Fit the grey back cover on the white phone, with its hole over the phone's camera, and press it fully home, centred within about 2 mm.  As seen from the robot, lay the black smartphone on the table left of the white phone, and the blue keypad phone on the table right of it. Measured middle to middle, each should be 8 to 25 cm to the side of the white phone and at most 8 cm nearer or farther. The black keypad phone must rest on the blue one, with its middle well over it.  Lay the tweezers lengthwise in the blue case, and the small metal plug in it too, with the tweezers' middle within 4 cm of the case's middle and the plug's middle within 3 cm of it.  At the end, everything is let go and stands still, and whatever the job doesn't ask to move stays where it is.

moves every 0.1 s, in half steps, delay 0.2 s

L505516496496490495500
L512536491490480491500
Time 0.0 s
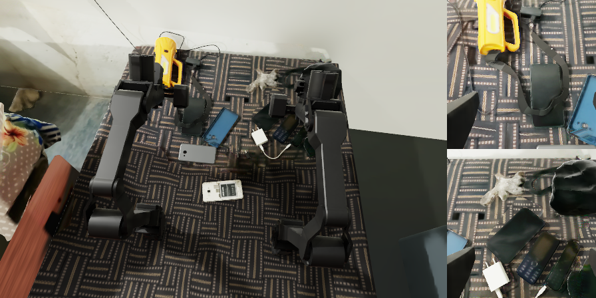C560 R556646374506565576600500492085 L454648387507565575600500491087

L522566485483458483500
L531590479476442477500
L535608474471428470500
L536614471468420467500
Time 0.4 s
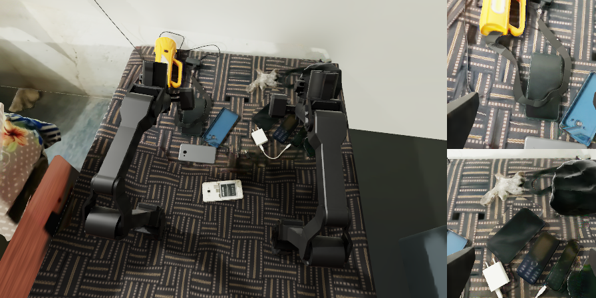C560 R556646374506565576600500492085 L457657385498571570599493510087

L538616470468418467500
L540614471468418467500
L542612471468420467500
L540614471466418468500
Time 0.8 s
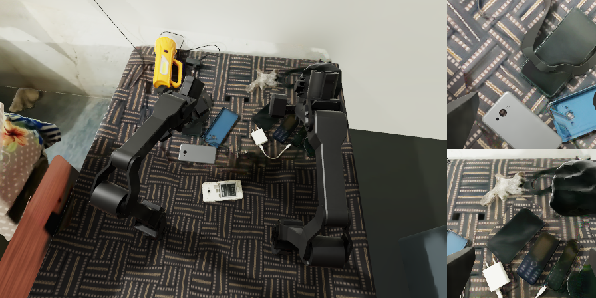C560 R556646374506565576600500492085 L464680379482587546576482563087

L540606471469426471500
L537598473473434474500
L525570482482454481500
L519548488489470487500
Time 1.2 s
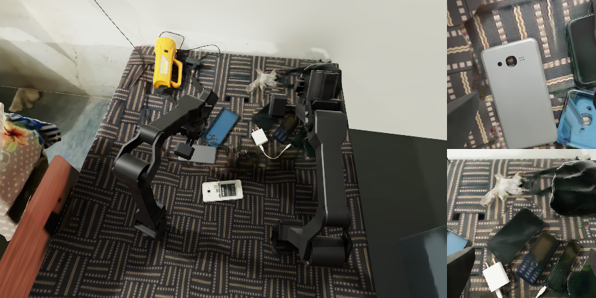C560 R556646374506564576600500492085 L472702373484597515528490595087

L509522495494488496500
L503508497
hold
hold
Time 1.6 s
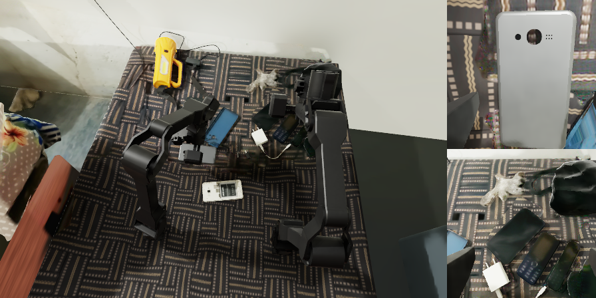C560 R556646374506564576600500492085 L475711370489599506509496599087

hold
L506518500508502493500
L509534501516504485500
L509544501514506486500
L508540503510504487500
L502530506506502493500
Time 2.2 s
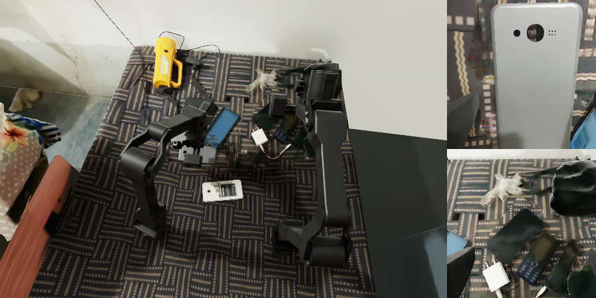C560 R556646374506564576600500492085 L476715370494599512511489599087

L500522504
L499510503501500502495
L501506502498500501495
L501502502500500500492
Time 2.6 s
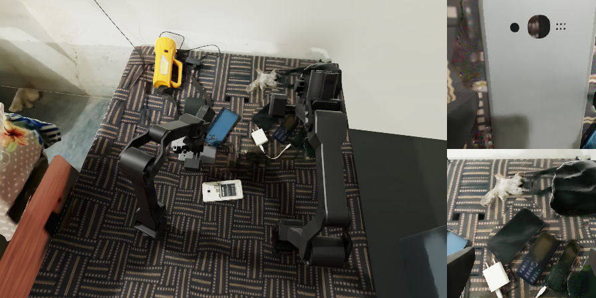C560 R556646374506564576600500492085 L476720371499599515512485598084

L500500500500500500492
L499500498500498500492
L500500500500498500492
L500500500500500500495
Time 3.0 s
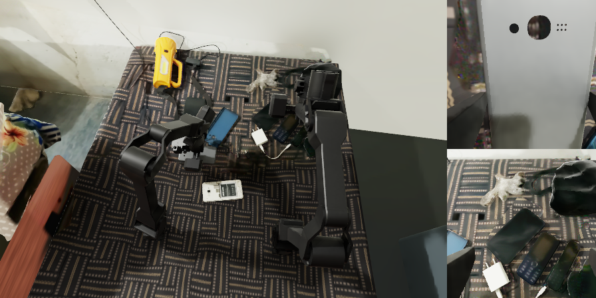C560 R556646374506564576600500492085 L476721371498599515512485598075

L500500500500500500492
L501500502500500500495
L502500499500500500495
L499500498500500500506
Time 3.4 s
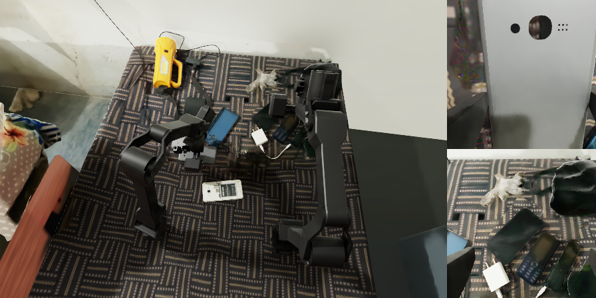C560 R556646374506564576600500492085 L476721371498599515512485598073

hold
hold
hold
L502486495
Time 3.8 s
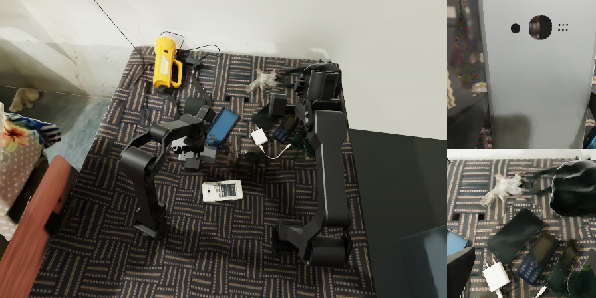C560 R556646374506564576600500492085 L476721371498599515512485598073

L503470490
L524466463496494500500
L542470436493490498500
L561480408490486495500
L568490394488484496500
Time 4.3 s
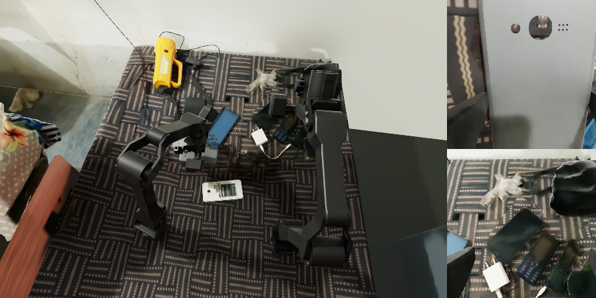C560 R556646374506564576600500492085 L479716366498599513510487599073

L575498389485484495500
L573502390488484496500
L559512410490486497500
L548522430492490497500
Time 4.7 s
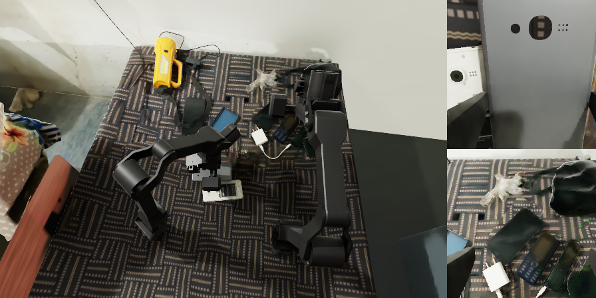C560 R556646374506564576600500492085 L492714345499600505499495600073

L524528463495494498500
L510534481
L501520497
L500506500
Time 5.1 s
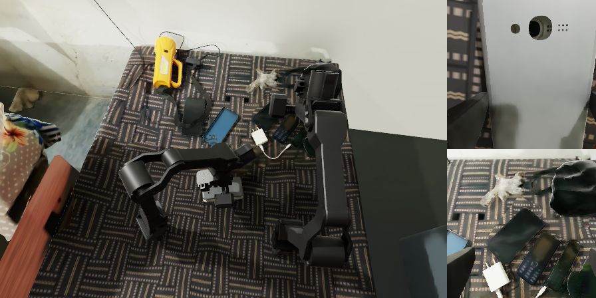C560 R556646374506564576600500492085 L500718333500600501492499600073

hold
hold
hold
L503506501
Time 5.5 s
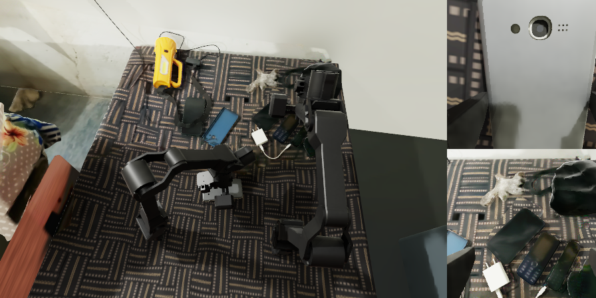C560 R556646374506564576600500492085 L500720333500600500492500600073

L503512501499500503500
L500510500
L498508501
L500506500
L500508500
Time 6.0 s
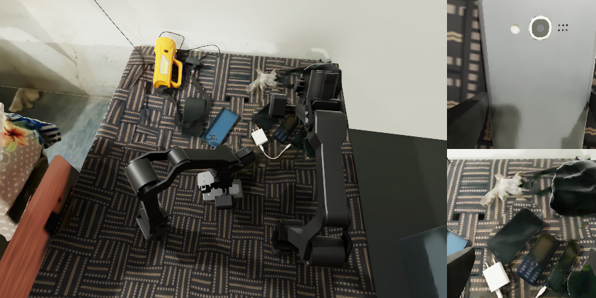C560 R556646374506564576600500492085 L500721333499600500492500600073

L498508501
L497510499
L499504498
L497498499
L497496499
L498494501
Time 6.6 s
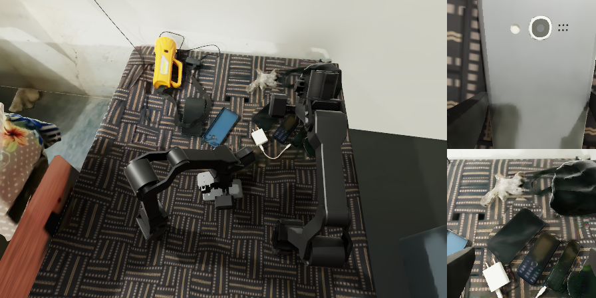C560 R556646374506565576600500492085 L500721333500600500492500600073

L500496500
hold
hold
hold
L498504501
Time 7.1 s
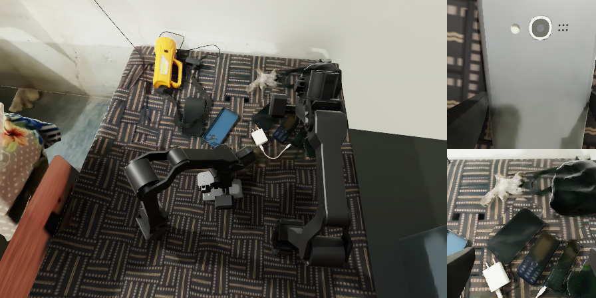C560 R556646374506565576600500492085 L500721333499600500492500600073

L498506501501500497500
L498506501501500497514
L497504499500500500514
L497502499498500501509
hold
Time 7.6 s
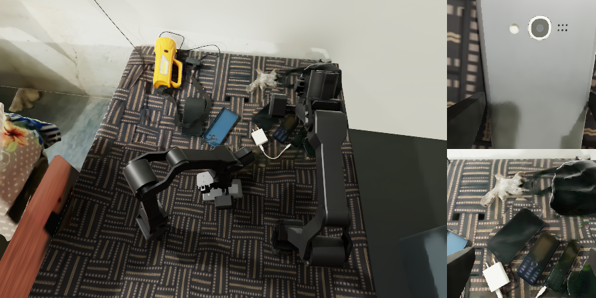C560 R556646374506565576600500492085 L500722333500600500492500600083

L501484504500504500500
L502468506503508501500
L512460536508534505500
L518460564513560510500
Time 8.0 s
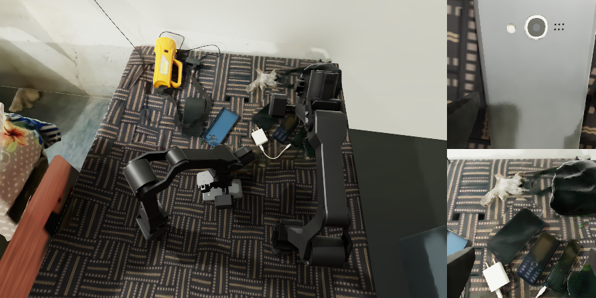C560 R556646374506565576600500492085 L500720334500600501493499600085

L525466587518580514495
L526472593521588515495
L528476594521590515492
L528476594519590516492
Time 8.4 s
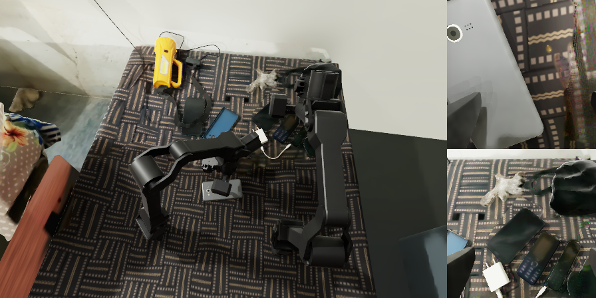C560 R556646374506565576600500492085 L504713347496599510536492593080

L528478594519592516495
L529480596521592515492
L527486592520586514492
L526490584518578514492
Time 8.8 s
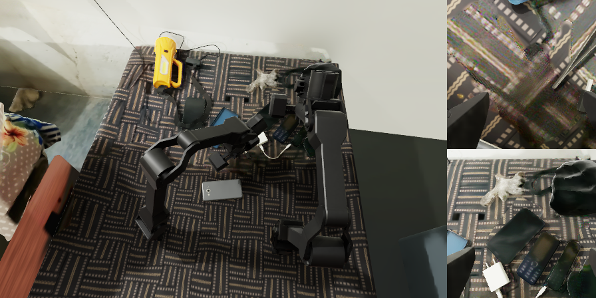C560 R556646374506565576600500492085 L510709366498597526585488551067

L520496561513556510492
L513498540507538508492
L505502517503516503492
L502500506503506501492
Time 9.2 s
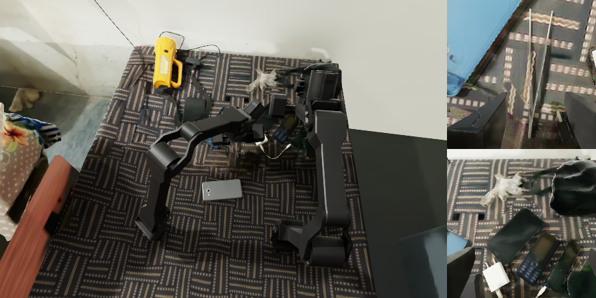C560 R556646374506565576600500492085 L515707380506593535600492505047

L500500500500500500492
L500500500500500500494
L499498503500500500492
hold
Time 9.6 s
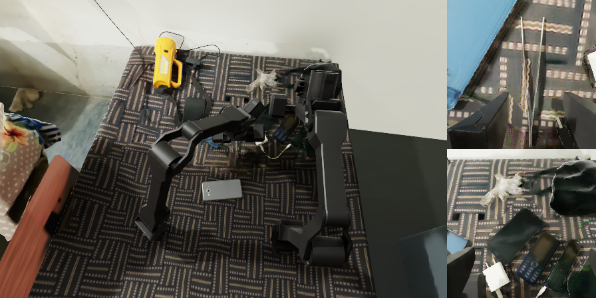C560 R556646374506565576600500492085 L516708382507593536600492500031

L500500500500500500495
L500500500500500500493
hold
hold
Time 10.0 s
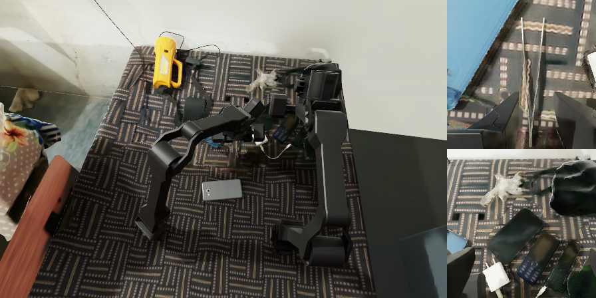C560 R556646374506565576600500492085 L516708382507593536600492500025

hold
hold
hold
hold
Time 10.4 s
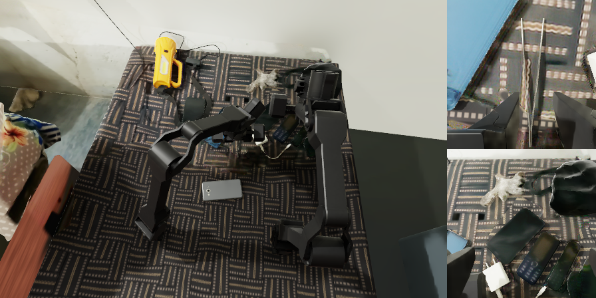C560 R556646374506565576600500492085 L516707382507593536600492500025

L501518502487500505500
L502536506474500510500
L504542511475500508500
L501542508481500507500
L503530507493500503500
L501522504
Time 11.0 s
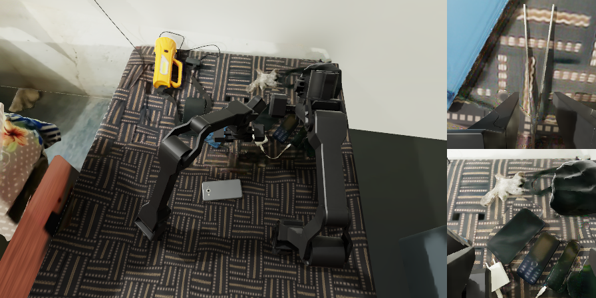C560 R556646374506565576600500492085 L516714383502597522600498501025

L501512502500500500495
L499506503500500500495
L498502501500500500490
L500502500498500501492
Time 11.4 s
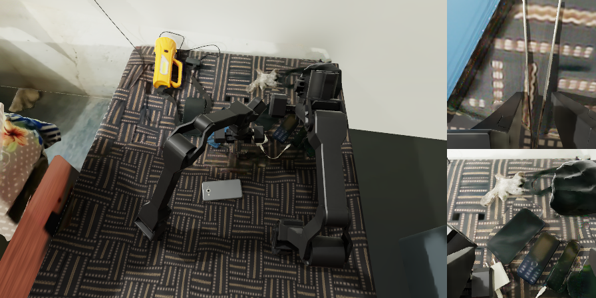C560 R556646374506565576600500492085 L516718384501598520600499501020

L500500500498500501493
L501498502500500500495
L499492498500500500495
L500484496
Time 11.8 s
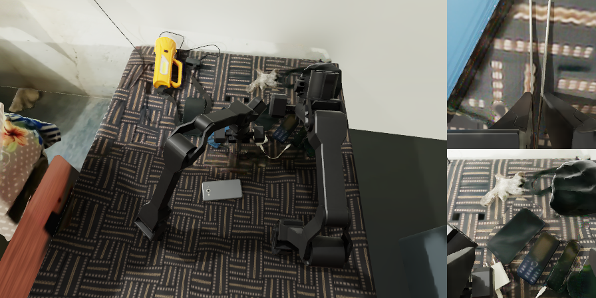C560 R556646374506565576600500492085 L516718384501598519600499501006

L499482496
L501478497
L499488498
L502494499
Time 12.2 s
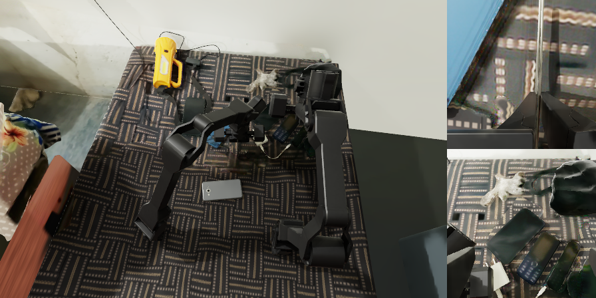C560 R556646374506565576600500492085 L516715383501598519600499501002

hold
hold
hold
hold
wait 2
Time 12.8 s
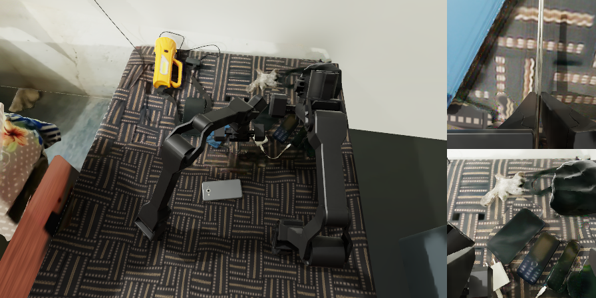C560 R556646374506565576600500492085 L516714383501598519600499501002

hold
L490490508501508502500
L479480517503514501500
L456470536503534503500
L439466552502550506500
L423474567503562507500
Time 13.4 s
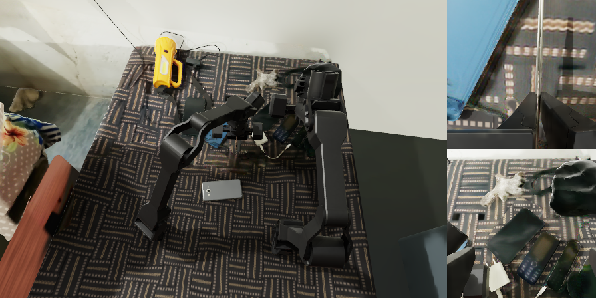C560 R556646374506565576600500492085 L513712385502598520600500494002

L416484571503566507500
L437510554502548506500
L461530539501532504500
L489534517500514500500
